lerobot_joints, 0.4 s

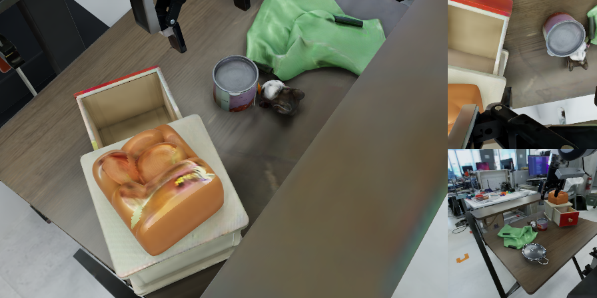R joints -1 32 3 -112 -10 161 17, 685 25 183, 28 -3 -96, 12 99 0, 88. Camera 923 -218 562, -30 33 -89, 74 68 0
{"j1.pos": -0.6, "j2.pos": 32.5, "j3.pos": 2.6, "j4.pos": -112.3, "j5.pos": -9.9, "j6.pos": 161.0, "j7.pos": 16.8, "grip.pos": 100}

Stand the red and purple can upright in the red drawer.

{"j1.pos": 1.5, "j2.pos": 40.6, "j3.pos": 2.8, "j4.pos": -103.6, "j5.pos": -8.4, "j6.pos": 154.0, "j7.pos": 19.2, "grip.pos": 100}
